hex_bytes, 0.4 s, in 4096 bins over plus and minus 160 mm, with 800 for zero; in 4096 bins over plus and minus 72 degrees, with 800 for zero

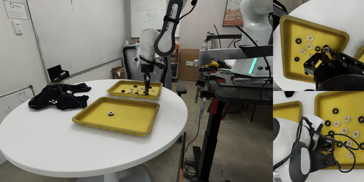R 59 307 819, 0 100 0, 1 0 -100, 23. Camera 342, 0 36 93, 100 1 0

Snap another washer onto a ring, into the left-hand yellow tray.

7FE8027FF800800800FFF
